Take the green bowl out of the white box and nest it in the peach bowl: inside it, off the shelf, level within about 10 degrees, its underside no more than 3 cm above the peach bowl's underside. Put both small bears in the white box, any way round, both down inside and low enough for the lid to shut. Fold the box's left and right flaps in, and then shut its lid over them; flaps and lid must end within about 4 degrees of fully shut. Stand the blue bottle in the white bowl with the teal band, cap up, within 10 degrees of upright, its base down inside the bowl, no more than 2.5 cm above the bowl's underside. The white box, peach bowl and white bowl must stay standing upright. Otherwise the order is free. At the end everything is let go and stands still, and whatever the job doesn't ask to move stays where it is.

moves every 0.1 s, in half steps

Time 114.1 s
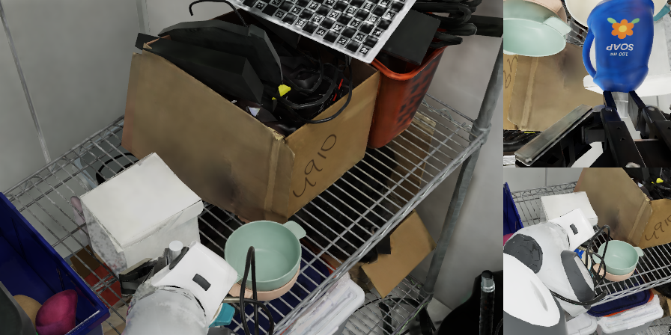C549 R475712398494559581400503491020e500617262

R498488517507504504490
R500490516507504502490
R501490512507502502490
R500494508
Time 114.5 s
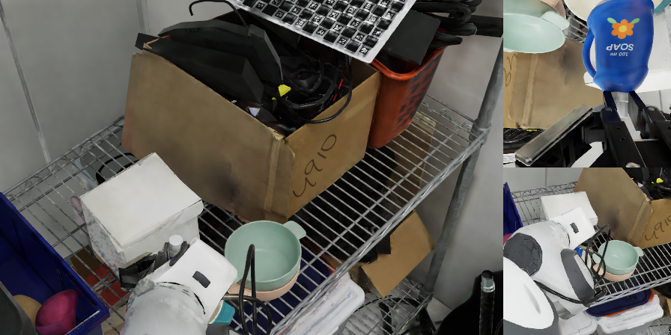C549 R475711400495557582400502492020e499619262

R501496504
hold
R499496498
R499496496
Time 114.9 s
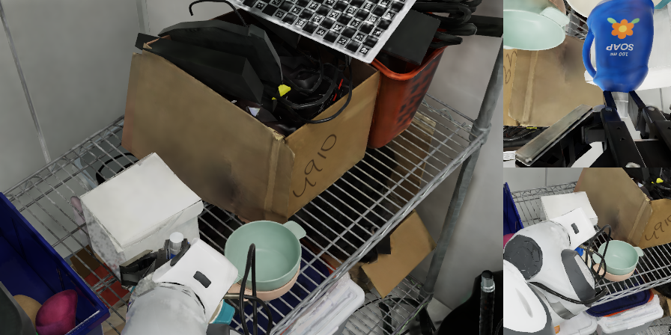C549 R475711401495556583400502492020e499620262

R499498496
R498498494
R500500494
R501500496
